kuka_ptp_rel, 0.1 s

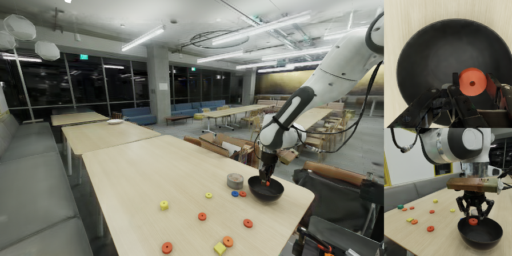R joints -9 2 -15 -148 2 151 -24, 403 -180 93, -1 1 -100, 3 100 1, 36. Camera 168 558 547, 70 -68 -24, -70 -72 -1

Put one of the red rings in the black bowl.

PTP_REL {A1 -0.07, A2 2.26, A3 0.47, A4 0.28, A5 1.83, A6 1.86, A7 -1.29}
GRIP(0.0)
